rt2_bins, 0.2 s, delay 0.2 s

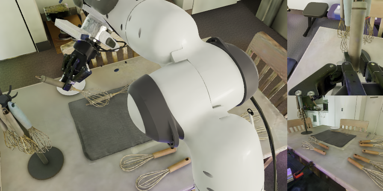R 557 235 362, -38 70 -60, 92 35 -18, 19. Camera -28 204 958, 59 -24 -77, -37 -93 0

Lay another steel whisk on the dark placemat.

0 132 120 116 118 123 125 255
